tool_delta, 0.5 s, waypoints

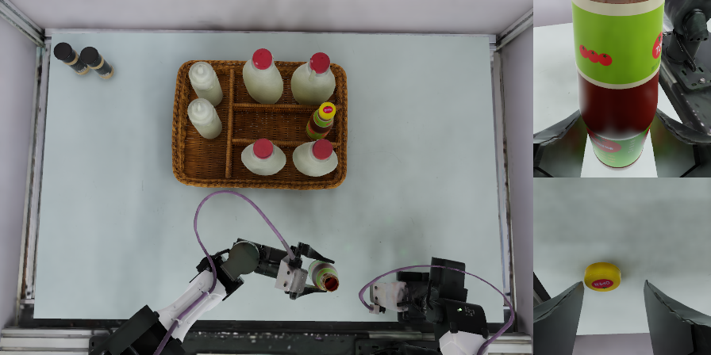R 368 986 -160, 1 100 2, 0 -2 100, 54. L 121 879 -110, 96 1 -26, -26 -1 -96, 53. Camera 1008, 0 99 11, 100 0 0

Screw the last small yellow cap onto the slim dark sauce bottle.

R504491508504501500501 L500500500501500499483
